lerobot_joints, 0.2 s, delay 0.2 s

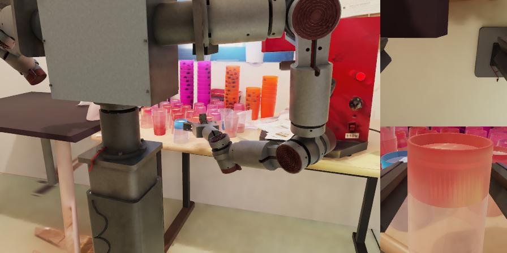R joints 100 -88 -129 -71 82 -23 -67, 413 -53 103, 86 50 -14, 50 -86 0, 60. L joints 36 47 -64 -114 -80 130 -69, 308 471 184, -3 1 -100, 0 -100 -1, 82. Camera -682 -428 456, 89 33 -30, 34 -94 -1
{"right_j1.pos": 99.9, "right_j2.pos": -87.9, "right_j3.pos": -129.1, "right_j4.pos": -70.7, "right_j5.pos": 82.1, "right_j6.pos": -23.2, "right_j7.pos": -66.8, "right_grip.pos": 73, "left_j1.pos": 36.0, "left_j2.pos": 47.3, "left_j3.pos": -64.4, "left_j4.pos": -113.7, "left_j5.pos": -80.5, "left_j6.pos": 130.4, "left_j7.pos": -69.4, "left_grip.pos": 99}

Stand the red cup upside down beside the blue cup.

{"right_j1.pos": 103.8, "right_j2.pos": -86.9, "right_j3.pos": -131.5, "right_j4.pos": -66.3, "right_j5.pos": 81.2, "right_j6.pos": -24.4, "right_j7.pos": -62.0, "right_grip.pos": 65, "left_j1.pos": 36.0, "left_j2.pos": 47.3, "left_j3.pos": -64.4, "left_j4.pos": -113.7, "left_j5.pos": -80.5, "left_j6.pos": 130.4, "left_j7.pos": -69.4, "left_grip.pos": 99}
